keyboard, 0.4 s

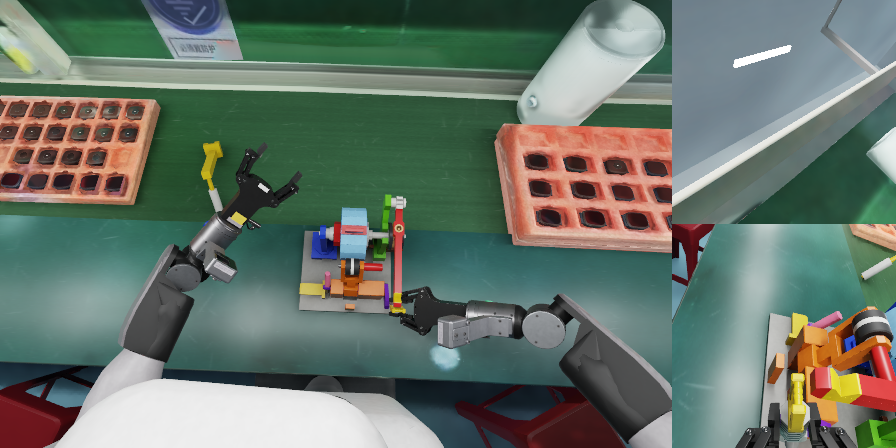R 121 728 77, -85 49 17, 3 -27 96, 20. L -100 549 301, 68 -40 62, 70 62 -36, 70. Camera 841, 0 94 33, 100 0 0

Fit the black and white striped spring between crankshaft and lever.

R> r6 s2 l1 x16
